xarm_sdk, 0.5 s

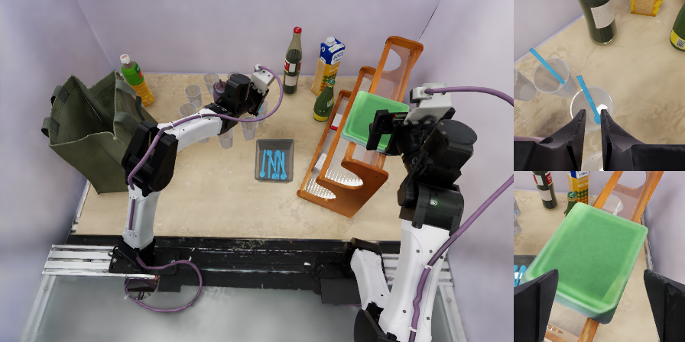R 254 -336 369, 97 -3 -24, 0 -100 9, 90. L 527 -29 141, 78 -49 -39, -58 -80 -16, 15. Camera -144 -34 890, 46 1 -89, 2 -100 0
right.set_servo_cartesian([254.3, -335.6, 368.7, 159.0, -75.2, 20.2])
right.set_gripper_position(850)
left.set_servo_cartesian([527.0, -28.7, 141.3, -158.1, -65.2, -56.3])
left.set_gripper_position(145)

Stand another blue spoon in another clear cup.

right.set_servo_cartesian([254.3, -335.6, 368.7, 158.9, -75.3, 20.3])
left.set_servo_cartesian([491.6, -32.8, 153.1, -143.8, -48.2, -86.7])
left.set_gripper_position(135)
